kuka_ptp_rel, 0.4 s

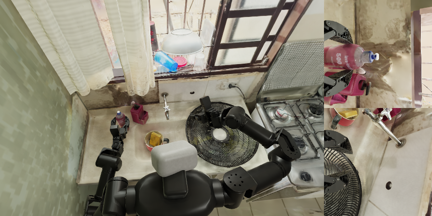R joints -75 -70 68 -120 -111 45 -35, 519 -195 192, 64 28 -71, 41 -91 0, 41. L joints 9 29 2 -126 35 29 19, 555 295 152, 98 1 -18, 1 -100 0, 61. Camera -116 37 1213, 56 -2 -83, -7 -100 -2

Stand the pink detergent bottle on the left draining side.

R: GRIP(42.5)
L: PTP_REL {A1 0.57, A2 0.57, A3 1.77, A4 -3.75, A5 2.21, A6 3.31, A7 1.43}
L: GRIP(40.5)
